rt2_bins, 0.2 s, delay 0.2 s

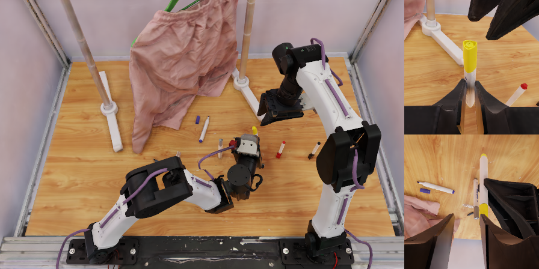R 341 -167 189, 0 12 -99, -99 -16 -2, 34. L 305 -144 125, 96 -28 7, -29 -94 18, 12. Camera -171 -9 979, 50 3 -86, 0 -100 -3

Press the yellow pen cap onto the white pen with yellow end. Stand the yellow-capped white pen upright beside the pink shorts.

0 134 128 126 122 124 133 156 128 128 123 130 128 127 255
